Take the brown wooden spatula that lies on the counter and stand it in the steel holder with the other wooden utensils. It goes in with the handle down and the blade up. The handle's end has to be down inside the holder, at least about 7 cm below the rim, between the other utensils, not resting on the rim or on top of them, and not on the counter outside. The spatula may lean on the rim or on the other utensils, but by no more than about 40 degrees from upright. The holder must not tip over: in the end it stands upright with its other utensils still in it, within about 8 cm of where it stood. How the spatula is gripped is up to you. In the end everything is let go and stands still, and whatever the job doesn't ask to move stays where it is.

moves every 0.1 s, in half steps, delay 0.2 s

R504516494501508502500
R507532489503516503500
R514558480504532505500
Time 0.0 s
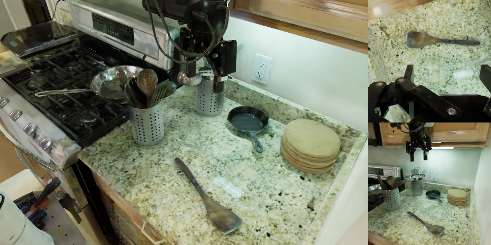C541 R512581368500599483445514582088e407509322

R519578476507542506500
R517566483508534504500
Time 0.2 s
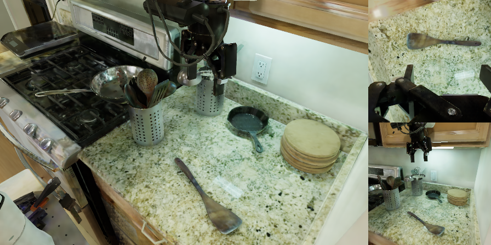C541 R512583367498599483448514584088e408509322

R520570484508538504500
R518574485510542503500
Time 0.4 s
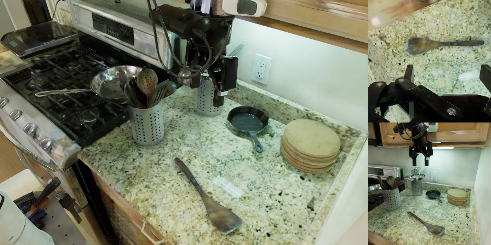C541 R513588365495599484456512589088e410509323

R514558491509536501500
R516566486510538503500
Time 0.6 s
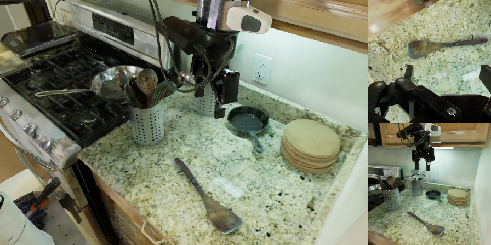C541 R514593363492599485463511592088e412509324

R517572483510542503500
R515556488508534504500
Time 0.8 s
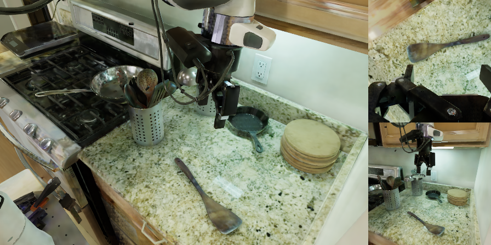C541 R515598362490599487472509595088e413509324

R517566483508538504500
R520572484508544504500
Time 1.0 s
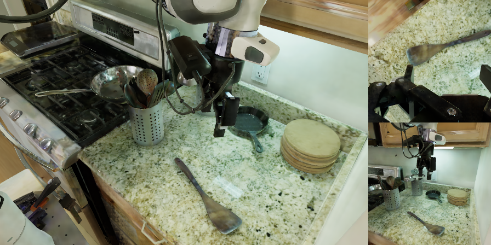C541 R516603360487599490480508598088e415510325

R517558487507536502500
R518566485508538504500
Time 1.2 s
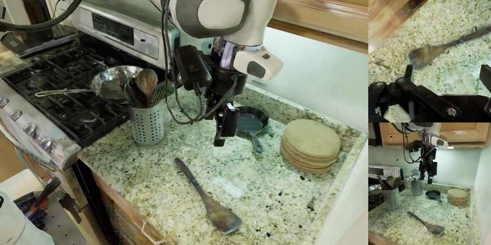C541 R517607358485599492489507599088e417510325

R520572484508544504500
R517558487507536502500
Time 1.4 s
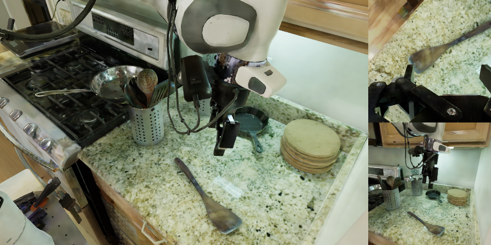C541 R519612357483598494497505600088e420511326

R519566482507538502500
R521572482508542504500
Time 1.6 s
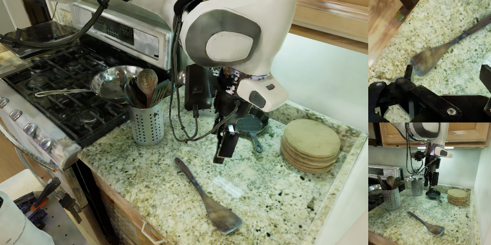C541 R520617355482598497507504600088e422512327

R517556487507536502500
R519564482508540504500
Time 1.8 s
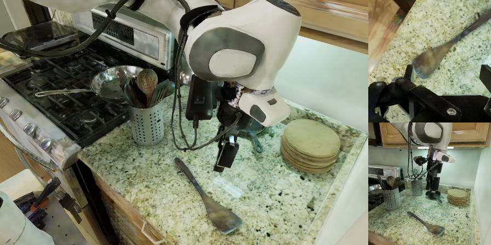C541 R521622354480598500515503599088e425512328

R521572482508544504500
R517558487505536502500
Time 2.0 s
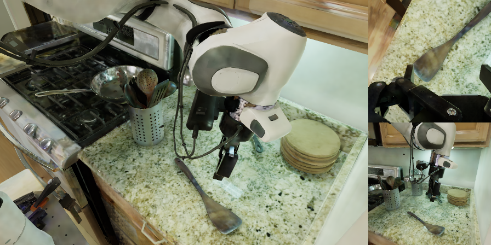C541 R522626352479598503524502597088e427513328

R519566482505538502500
R521572482506542504500
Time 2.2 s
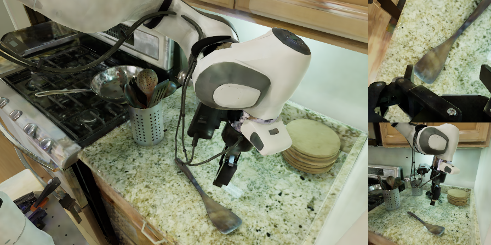C541 R523631351478597507533501594088e430514329

R519556487505536502500
R520566480505540502500
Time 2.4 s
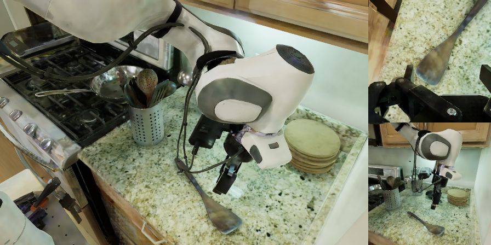C541 R524636349478597509541501591088e433516330

R522572479506544504500
R518556485505536502500
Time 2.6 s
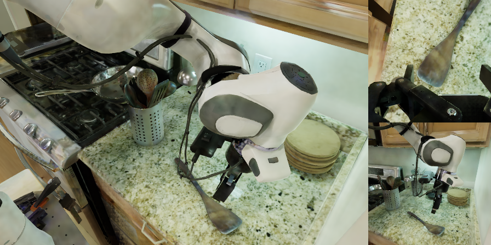C541 R525641348477597512548500588088e436517330

R520566480505538502500
R523566481505540502500
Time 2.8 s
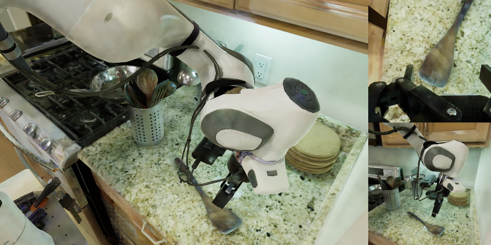C541 R526644347478596515555500584088e438518331

R522556484503536503500
R521554482503534503500
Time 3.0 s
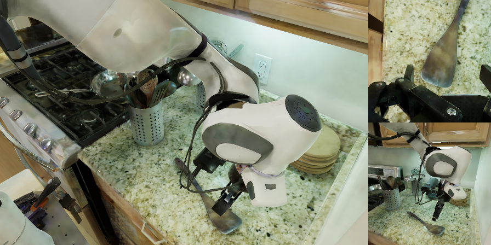C541 R527649345478596518561500579088e441520331

R522548485503532503500
R524542489503530501500
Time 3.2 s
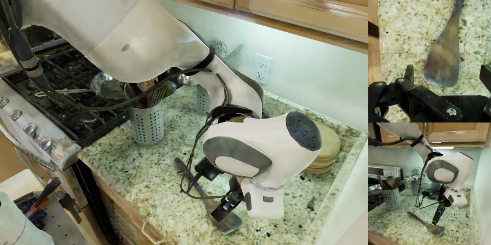C541 R528655343478595522569500572088e444522331

R524536489503526501500
R523530492503522501500
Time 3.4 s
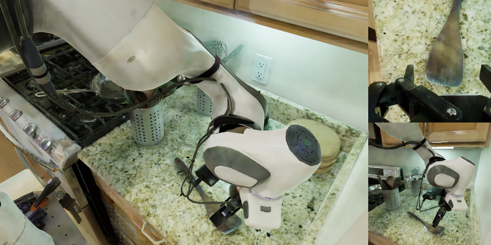C541 R528658342479595524574500567088e447524332

R521524494502520499500
R522522496502518499500
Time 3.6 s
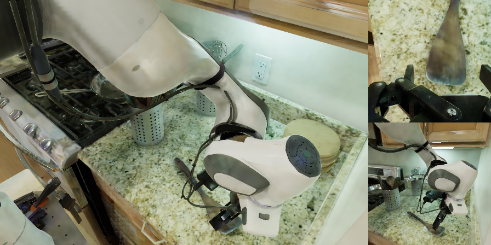C541 R529661341479594525578500563088e448525332

R520520497502516499500
R518518498502516499500
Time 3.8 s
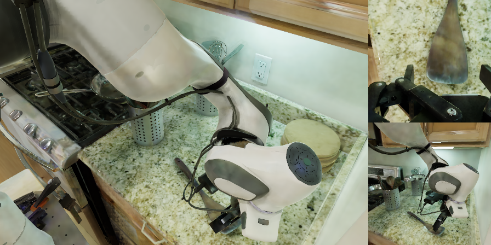C541 R529663340480594527580500560088e450526332

R518518498502516499500
R516514498502514499500
